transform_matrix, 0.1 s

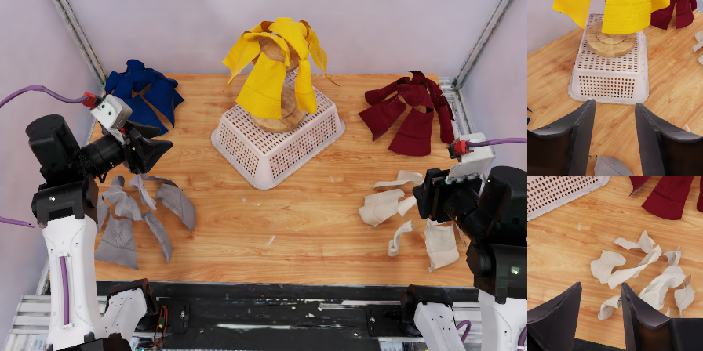R 193 -283 293, 88 19 -45, 21 -98 0, 38. L 279 238 335, 70 -70 -14, -70 -71 0, 38. Camera -170 13 951, 51 3 -86, 2 -100 -2
right matrix: 0.437 0.208 0.875 0.193 0.092 -0.978 0.186 -0.283 0.895 -0.001 -0.446 0.293; gripper: 0.038
left matrix: 0.100 -0.703 0.704 0.279 -0.095 -0.711 -0.696 0.238 0.990 0.003 -0.138 0.335; gripper: 0.038

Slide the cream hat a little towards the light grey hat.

right gripper: 0.078
left matrix: 0.100 -0.703 0.704 0.279 -0.095 -0.712 -0.696 0.238 0.990 0.002 -0.138 0.335; gripper: 0.077
